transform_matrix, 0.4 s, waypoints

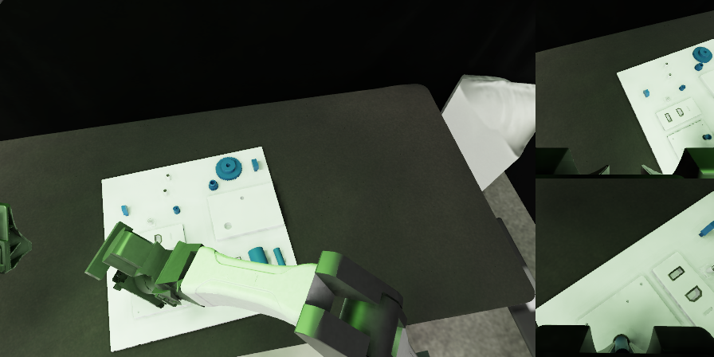R 264 162 50, 31 48 -82, 84 -55 -1, 13. L 326 349 207, 64 -25 -73, -34 -94 3, 35. Camera 14 -4 827, 50 -9 -86, -19 -98 0
right matrix: 0.452 0.838 0.307 0.264 0.686 -0.546 0.480 0.162 0.570 -0.006 -0.821 0.050; gripper: 0.013
left matrix: 0.689 -0.342 0.639 0.326 -0.231 -0.939 -0.253 0.349 0.687 0.027 -0.727 0.207; gripper: 0.035

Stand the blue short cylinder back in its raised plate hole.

right matrix: 0.460 0.831 0.313 0.269 0.685 -0.556 0.471 0.156 0.565 -0.002 -0.825 0.094; gripper: 0.000
left matrix: 0.691 -0.342 0.637 0.326 -0.231 -0.939 -0.253 0.349 0.685 0.028 -0.728 0.207; gripper: 0.034
